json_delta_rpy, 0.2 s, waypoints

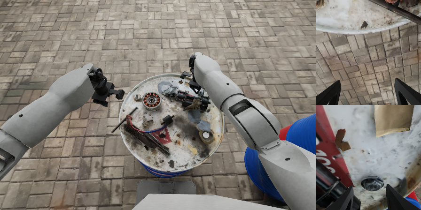R 674 -172 35, -18 -21 -96, 83 -56 -4, 42. L 551 329 127, 0 0 -100, -97 23 0, 69. Base. Head 0 64. Camera 162 59 837, 45 1 -89, 1 -100 -1

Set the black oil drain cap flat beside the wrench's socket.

{"right": {"position": {"x": -0.2, "y": -2.3, "z": -0.5}, "grip": 0.48}, "left": {"position": {"x": -1.1, "y": 0.4, "z": -1.0}, "rotation": {"roll": 0.2, "pitch": 0.2, "yaw": -0.2}, "grip": 0.78}}
